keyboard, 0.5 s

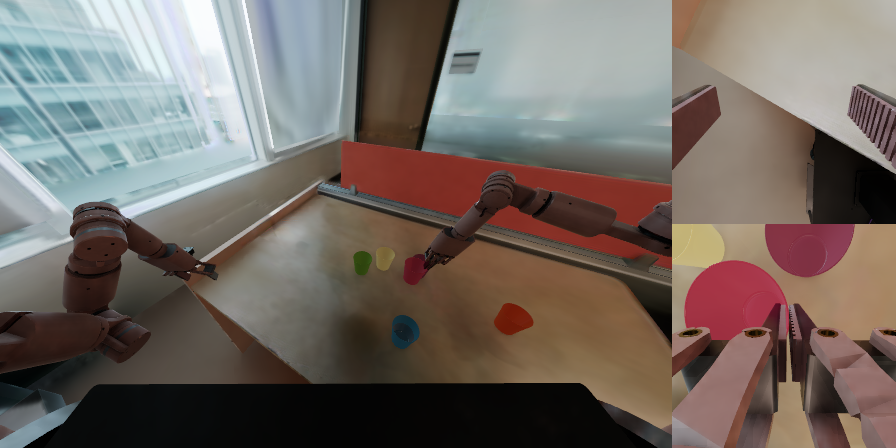R 332 532 450, -10 97 22, 97 14 -18, 2. L -435 514 383, 2 96 29, 100 -2 1, 81. Base. Camera 675, 0 61 79, 100 0 0

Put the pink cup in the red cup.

R> d73 r61 s41 q2 x2
